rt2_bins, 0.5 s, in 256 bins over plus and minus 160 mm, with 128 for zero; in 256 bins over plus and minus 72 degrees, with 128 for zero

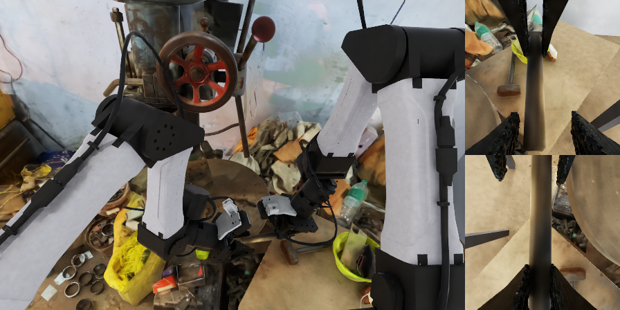R 273 -195 71, -5 37 -93, 100 9 -2, 19. L 257 -107 63, 4 -90 -44, -100 -6 4, 47. Camera -80 -4 623, 77 -12 -63, -11 -99 6

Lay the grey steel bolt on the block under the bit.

0 128 128 128 128 128 128 255 128 128 128 128 128 128 131
